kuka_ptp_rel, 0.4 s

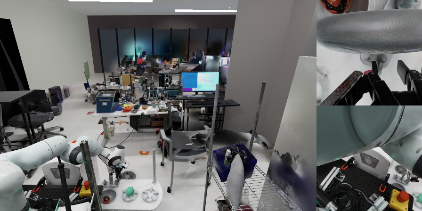R joints -25 92 -3 -50 17 137 21, 628 -279 -324, 2 16 -99, 85 51 10, 38. Camera -531 -693 799, 94 4 -34, 5 -100 0

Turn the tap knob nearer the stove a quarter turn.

PTP_REL {A1 -0.15, A2 -0.11, A3 0.17, A4 -0.18, A5 0.02, A6 0.00, A7 -0.02}
GRIP(38.0)
